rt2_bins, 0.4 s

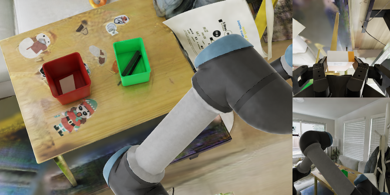R 372 -414 538, 3 66 -75, -100 2 -3, 51. Camera -111 68 1744, 40 -10 -91, -25 -97 0

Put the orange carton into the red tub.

0 137 156 188 109 131 167 164
